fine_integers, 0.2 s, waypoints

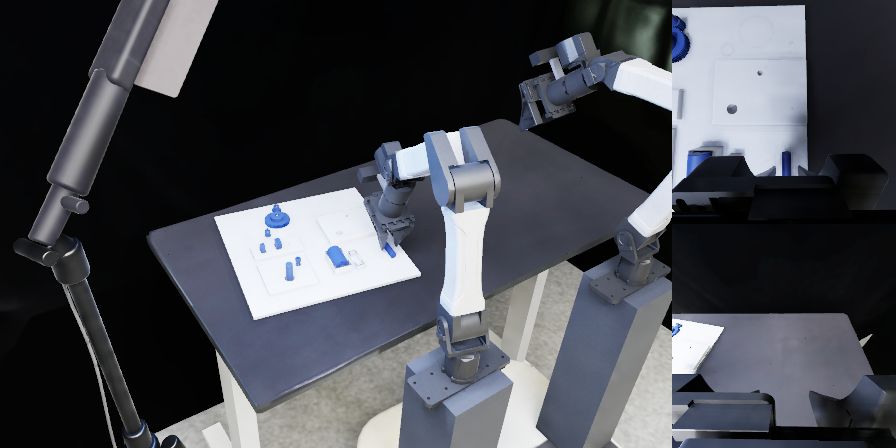R 339 -251 235, 77 0 -64, 1 -100 0, 74. L 353 153 31, 40 -7 -91, -17 -99 0, 33. Camera -520 848 886, 69 -43 -58, -53 -85 0
33925,-25055,23461,28475,152,13264,7400,35318,15305,3095,30265,-2532,6446,3331

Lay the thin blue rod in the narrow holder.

33928,-25061,23454,28484,150,13245,7400,35421,15478,2971,30251,-2562,6397,3252
